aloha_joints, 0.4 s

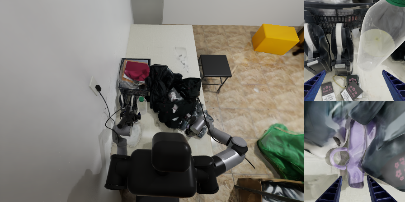R joints -42 -69 57 -109 -67 73 -44, 279 -289 20, 0 0 -100, 8 -100 0, 45. L joints -7 8 8 -136 15 84 93, 431 222 182, 77 -12 -62, -14 -99 2, 103. Camera 8 45 1252, 44 2 -90, 3 -100 0
[-0.121, 0.135, 0.139, -2.382, 0.256, 1.472, 1.616, 1.00, -0.728, -1.203, 1.001, -1.907, -1.164, 1.275, -0.765, 0.43]

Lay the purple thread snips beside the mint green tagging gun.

[-0.121, 0.135, 0.139, -2.382, 0.256, 1.472, 1.616, 1.00, -0.726, -1.203, 1.000, -1.904, -1.164, 1.273, -0.765, 0.00]
